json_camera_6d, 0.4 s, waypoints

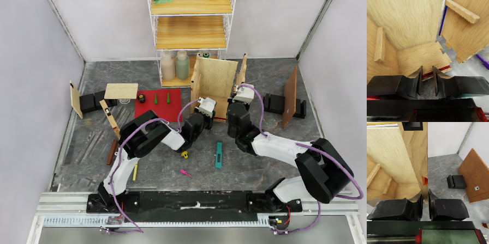R 214 -88 959, 20 -76 62, 98 16 -12, 12. L 123 -41 1081, 52 -63 57, 85 43 -30, 25. Camera 955, -3 -50 -87
{"right": {"position": [0.214, -0.088, 0.959], "rotation": [0.009, -0.635, -0.773, 0.980, 0.157, -0.118], "gripper": 0.012}, "left": {"position": [0.123, -0.041, 1.081], "rotation": [0.060, -0.641, -0.766, 0.852, 0.433, -0.296], "gripper": 0.025}}

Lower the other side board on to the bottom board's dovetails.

{"right": {"position": [0.204, -0.089, 0.959], "rotation": [0.014, -0.639, -0.769, 0.982, 0.153, -0.109], "gripper": 0.000}, "left": {"position": [0.119, -0.034, 1.089], "rotation": [0.084, -0.658, -0.748, 0.856, 0.432, -0.284], "gripper": 0.026}}
